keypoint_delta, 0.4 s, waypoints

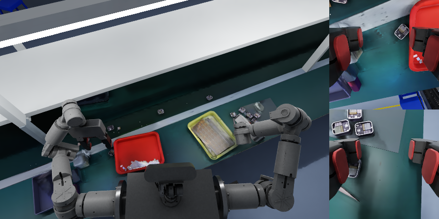R 608 1264 621, 53 78 32, 51 0 -86, 106. L -435 1171 472, 0 100 -3, 100 0 2, 106. Camera 1293, -2 85 53, 100 2 0

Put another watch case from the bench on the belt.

R496493505499502499500500500 L501499502
